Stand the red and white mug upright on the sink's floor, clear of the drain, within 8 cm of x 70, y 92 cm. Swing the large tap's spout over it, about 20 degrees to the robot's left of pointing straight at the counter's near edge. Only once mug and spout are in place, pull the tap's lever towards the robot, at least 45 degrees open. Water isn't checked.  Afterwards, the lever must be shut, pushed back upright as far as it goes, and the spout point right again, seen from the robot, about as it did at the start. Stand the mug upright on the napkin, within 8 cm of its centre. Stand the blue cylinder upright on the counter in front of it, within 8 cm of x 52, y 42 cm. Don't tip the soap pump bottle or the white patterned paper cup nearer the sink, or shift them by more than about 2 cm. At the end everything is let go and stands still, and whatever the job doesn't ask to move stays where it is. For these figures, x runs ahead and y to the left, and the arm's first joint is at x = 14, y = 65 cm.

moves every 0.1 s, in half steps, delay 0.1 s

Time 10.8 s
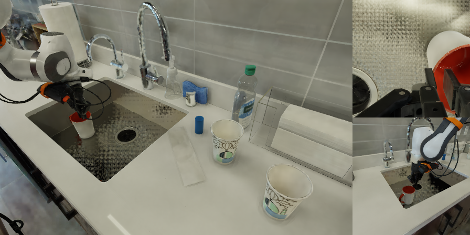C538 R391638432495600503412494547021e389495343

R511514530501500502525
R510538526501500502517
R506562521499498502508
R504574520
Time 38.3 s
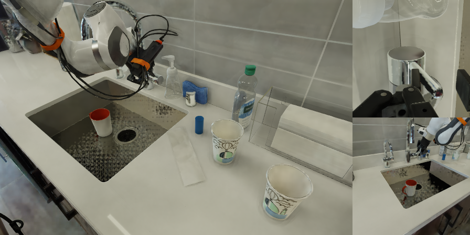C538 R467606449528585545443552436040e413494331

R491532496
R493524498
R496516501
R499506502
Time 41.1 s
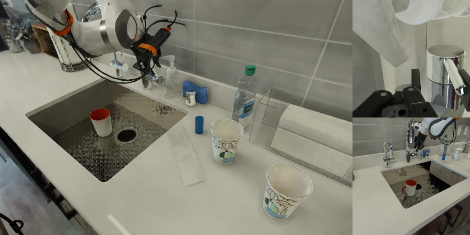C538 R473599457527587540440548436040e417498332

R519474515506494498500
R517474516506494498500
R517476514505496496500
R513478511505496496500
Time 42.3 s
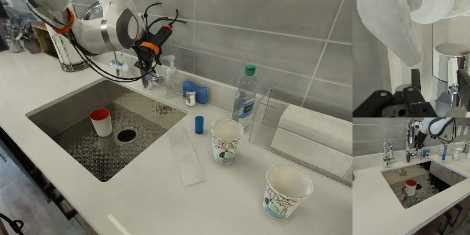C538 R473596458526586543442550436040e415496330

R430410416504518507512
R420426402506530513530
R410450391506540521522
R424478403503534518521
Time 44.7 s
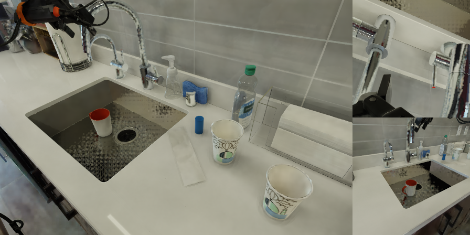C538 R415556439523585547405510529088e377470298

R430486487503536516500
R441490492502532514500
R471502508501528510486
R502514522500524506486
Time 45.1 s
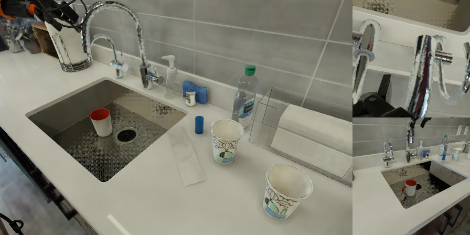C538 R405552441522585547409501541086e375470298

R535534534497518503474
R556552544497514503483
R554552536495510504485
R543544521497506503480
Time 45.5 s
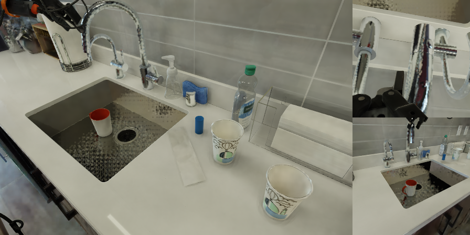C538 R411555447523586546411500545059e379471303

R533532505498504501487
R530520481499498498480
R531512462499494498489
R545512439499488498491
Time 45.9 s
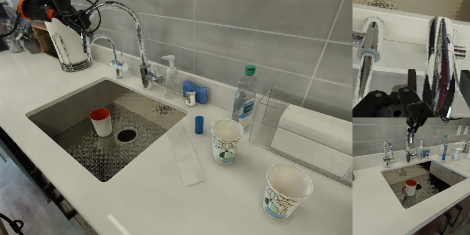C538 R416557449521586546410499545039e383472306

R555514417499484496500
R571512398498482494500
R583510391498482494500
R588508394500482494500
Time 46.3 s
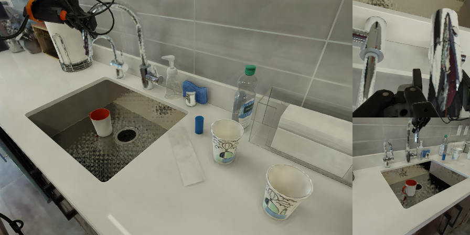C538 R424558442515587547406497534037e382472303

R587508398500482494500
R584510409500482494500
R581510420498480494500
R579512427499480496500
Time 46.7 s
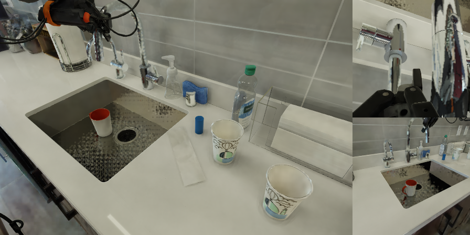C538 R438558433511586550403499524037e381471299

R580512437498480499500
R578512446496478499500
R579512456496478501500
R582512474496478501500
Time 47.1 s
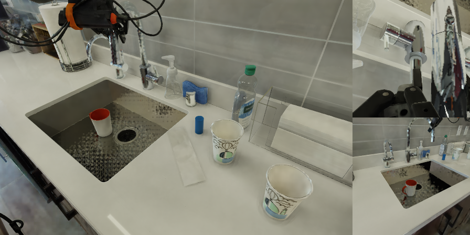C538 R452557426508585551401501513037e384471299

R587514485497478503500
R592516494495478504500
R595516506497478503500
R598516514497478503500
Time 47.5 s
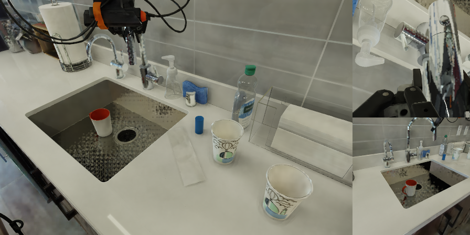C538 R465557425502586551400502501037e391473303

R591516520497478503500
R567516516497484503500
R556514519497488505500
R543514519497490505500
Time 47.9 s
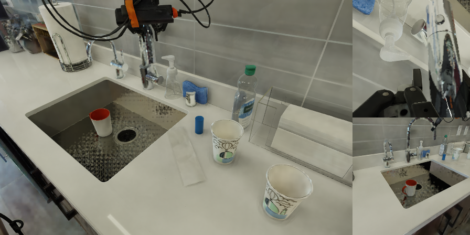C538 R477558428497586551400502491037e400476309

R538512516497490505500
R535512513497492503500
R529514508497494503500
R524514504497494503500
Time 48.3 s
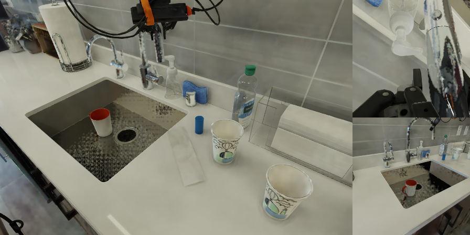C538 R483557431494585552401502486037e405479313

R521514500495496504500
R518514499495496504500
R518514497495496504500
R518516497495498504500
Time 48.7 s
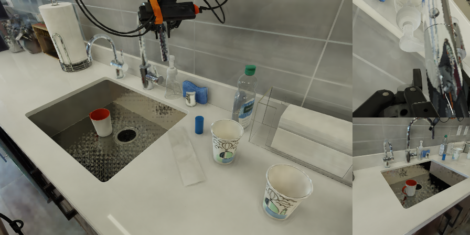C538 R485557433492585552402502483037e408482315

R512516492495498504500
R507516490494500502500
R502516487494500502500
R500516485494502502500
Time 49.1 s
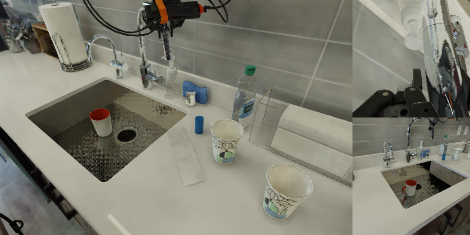C538 R487557434492585552402502481037e410483316

R499516484492502502500
R499516484492502502500
R498514486494502502500
R497512490
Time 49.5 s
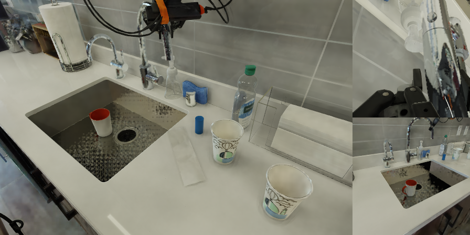C538 R488558433491586551402501482037e410483316

R496508493
R494506495
R494502495
R497502497
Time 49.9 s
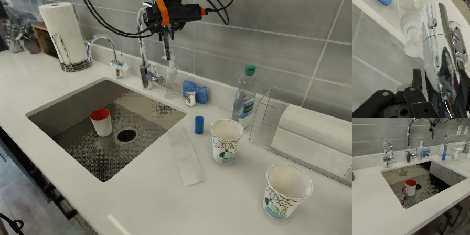C538 R487559433491586550402501481037e410483316

R496500495
R499500496
R499498496
R499498496
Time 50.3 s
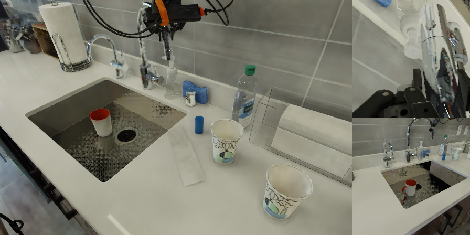C538 R487560433491586550402500482037e410483316

R497498497
R498498499
R498496499
R499496498
R499496498
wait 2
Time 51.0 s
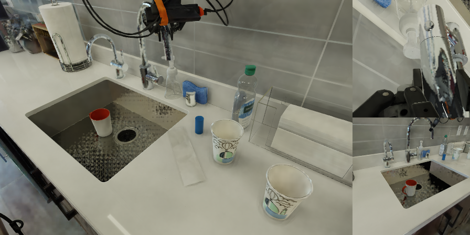C538 R487559432491586550402500482037e409483316

hold
hold
hold
R503498497500500500517
R507496494500500500517
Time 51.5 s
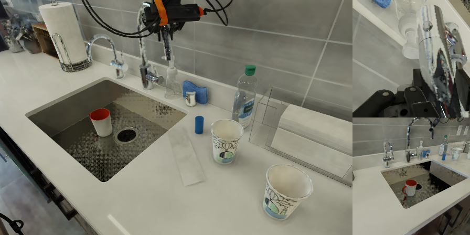C538 R487559432491586549402500482040e409483316

R516484470500500500520
R526474447500500500511
R524470424499500502500
R518470410497500503500
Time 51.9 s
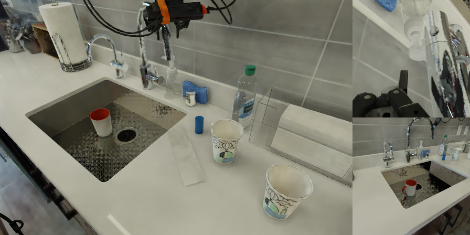C538 R491557427493587550401501485060e408481314

R482498422495502504500
R450524442491504505500
R428544460489506505500
R420554475488510503500
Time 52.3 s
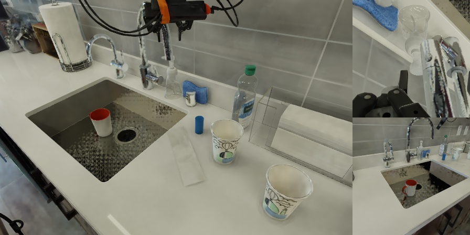C538 R488558417492588546401497488060e405478309

R421558485488514501500
R420560490488516501500
R441542492492512500500
R443542498492512500500
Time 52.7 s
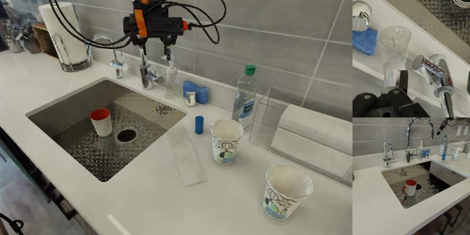C538 R477567415493591541400495495060e400476307

R442544502490514501500
R435552506488516501500
R449538511492512500500
R448540513492512500500
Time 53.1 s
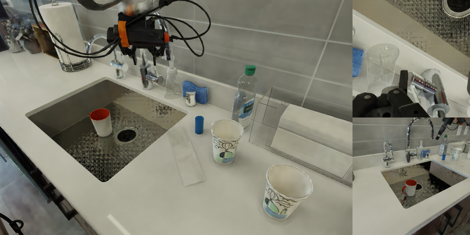C538 R468575414495593535400493502060e397475307

R446544515492514500500
R438552518490516503500
R451540518492512502500
R450544521492512502500
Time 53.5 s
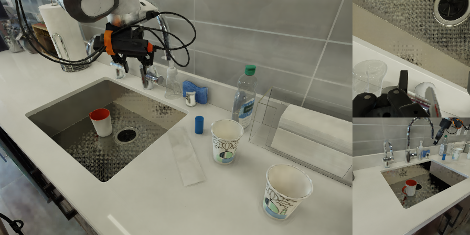C538 R459583415495595530401492510060e396475308

R451548525492514500500
R444558529490516501500
R456550529492512502500
R453554532492512502500
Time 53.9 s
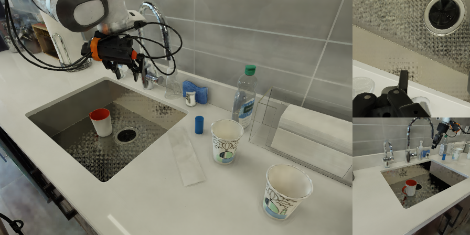C538 R450589417496597525402492517060e395475310

R453558532490514503500
R445564534488516503500
R457552531492512502500
R456554534492512502500
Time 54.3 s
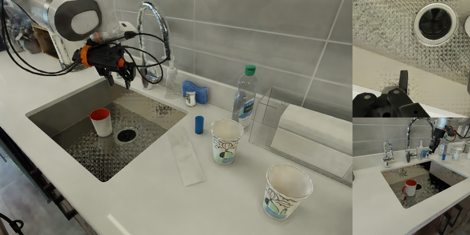C538 R442597419496598520403492524060e395477314

R454558534492514502500
R446566538490516503500
R456554536492512502500
R455556540492512502500
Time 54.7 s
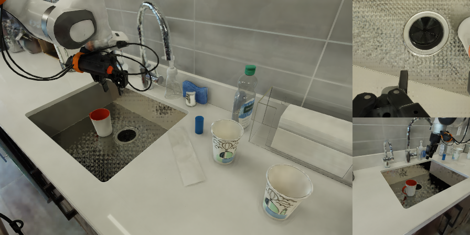C538 R434605421496599515405492531060e395479319

R456558544492512502500
R450564552490514503500
R466552547495512504500
R466554556495510504495
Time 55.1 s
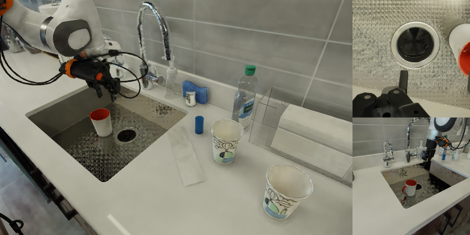C538 R425613423496599510407492537060e395482324

R468558561494510502495
R463562567492512502500
R470554561494510502500
R475552559494508502496
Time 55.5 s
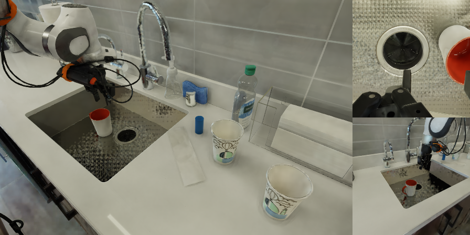C538 R419620428495600508410492542054e395486330

R483544555494506502500
R488540551494506502500
R490536546494506502500
R491532540494504500500
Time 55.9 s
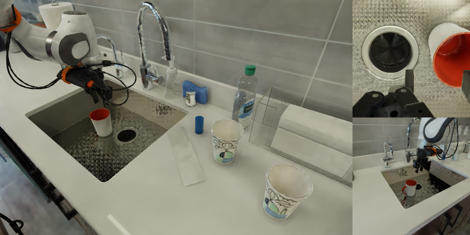C538 R415624433494600507411492545050e395490336

R493528533494504500500
R494524531494502500500
R494522529494502502500
R495522526494502502500
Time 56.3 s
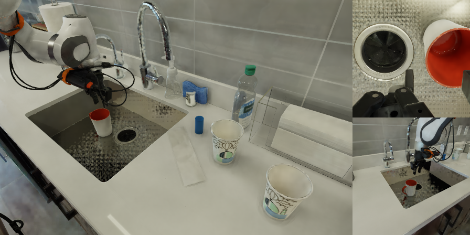C538 R413627436495600506411492546050e395492339

R495524524494502502500
R496520522494502502500
R499516519494502502500
R501512516
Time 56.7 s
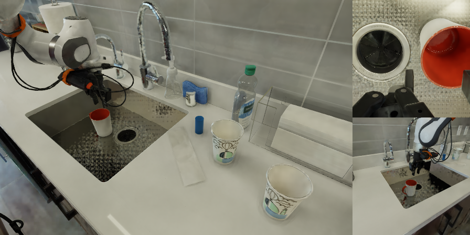C538 R412629437494600506412492546050e395494340

R502510514
R504510513
R501510512
R501510512
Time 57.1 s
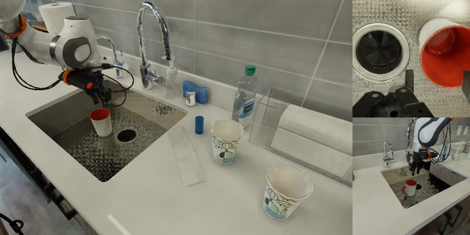C538 R412629438494600505412492547050e395495341

R501508510
R502506506
hold
hold
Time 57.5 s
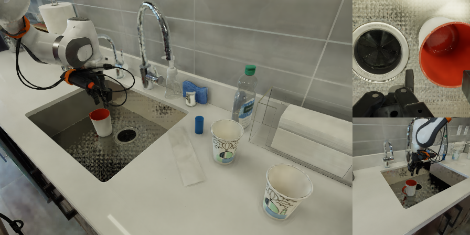C538 R412630439494600504412493547050e395496342

R499496498
R499496498
R499496498
R499496496
R499496496
R499496496
R499496496
R499496496
R499496496
R499496496
R499496496
R499498496
R499498496
R499500496
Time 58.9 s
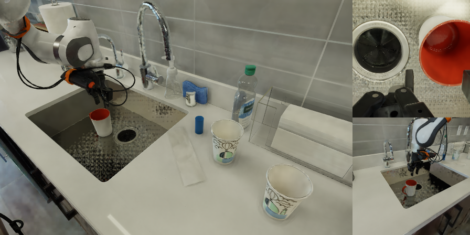C538 R412630439494600504412493547050e395496342

R499500496
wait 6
R502530501
R504560501
R505562503
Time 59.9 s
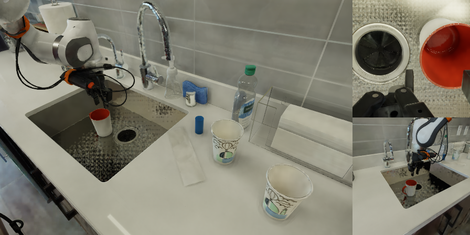C538 R412631438493600502412493547050e395497343

R509584510
R511596516
R512592519
R510582522
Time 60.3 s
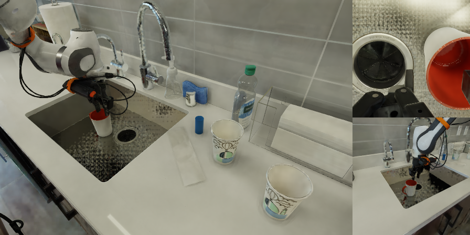C538 R412641436493600502412493547050e396501346

R512568526
R510558528
R511542530506498498485
R510530528506498498486
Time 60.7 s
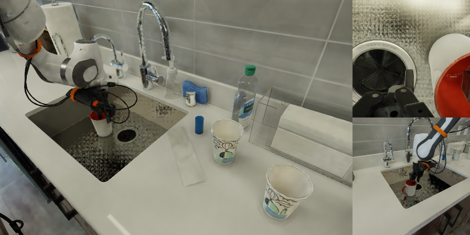C538 R412649436493600501412493548048e397505349

R510522526506498498488
R510518526
R509518524
R509518524
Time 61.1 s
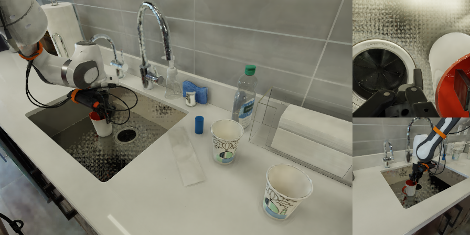C538 R412649437493600502412493548036e398506350

R507518519
R506514513
R504508507
R503502503
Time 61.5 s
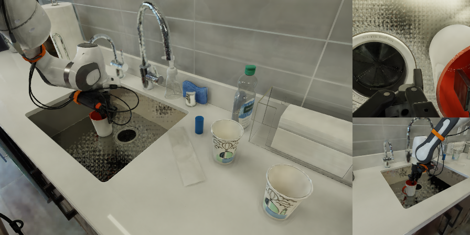C538 R413652439494600504412493548036e398508351

hold
R499496498500500500464
R497496497498500501464
R497496497498500501467
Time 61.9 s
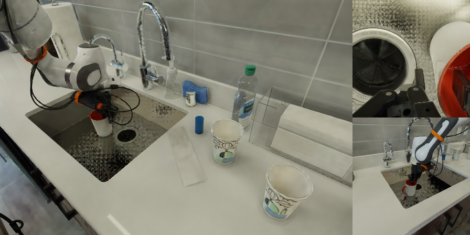C538 R414652440494600504412493547024e398509351

R499496496498500501476
R499496496498500501485
R498498494498502501493
R500502492498502501493
